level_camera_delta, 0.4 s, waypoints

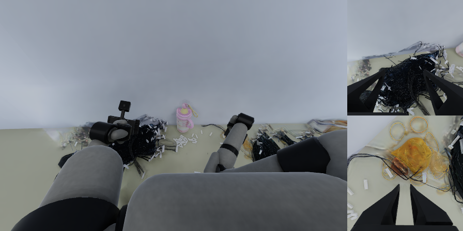R 351 625 403, 18 95 26, 80 2 -60, 24. L -232 472 397, -12 66 74, 98 21 -2, 89. Base. Camera 672, 0 72 69, 100 0 0

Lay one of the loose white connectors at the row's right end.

R503502470497453500501 L500501500500500500500
